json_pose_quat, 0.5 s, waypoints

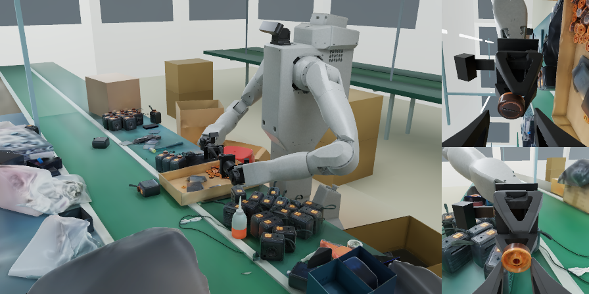R 402 20 194, -1 100 0, 100 1 0, 25. L 404 53 200, 0 -100 0, -1 0 -100, 42. Camera 1008 1701 902, -32 -88 -34, -94 34 0
{"right": {"position": [0.402, 0.020, 0.194], "rotation": [0.501, -0.498, -0.502, -0.499], "gripper": 0.025}, "left": {"position": [0.404, 0.053, 0.200], "rotation": [0.002, 0.004, -0.707, 0.707], "gripper": 0.042}}

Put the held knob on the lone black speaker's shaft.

{"right": {"gripper": 0.019}, "left": {"position": [0.404, 0.047, 0.202], "rotation": [0.000, 0.004, -0.704, 0.711]}}
